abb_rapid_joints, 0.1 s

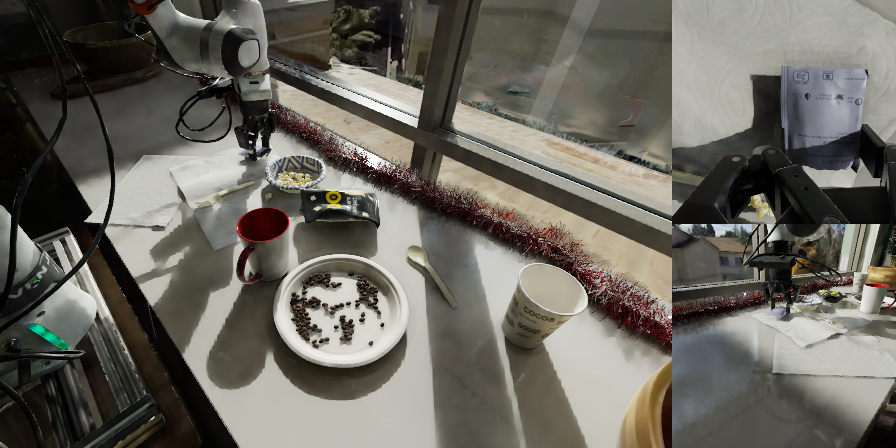R joints -2 25 20 -123 -13 145 97, 531 183 26, -4 2 -100, 93 38 -3, 56. Camera 141 -537 490, 51 54 -67, 74 -68 1
MoveAbsJ [-1.9,24.6,20.1,-123.0,-13.3,144.6,96.6], vmax, fine, tool0;
g_MoveTo 56.2;

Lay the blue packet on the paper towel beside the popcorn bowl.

MoveAbsJ [0.1,25.6,18.2,-122.9,-16.2,147.0,99.8], vmax, fine, tool0;
g_MoveTo 88.1;
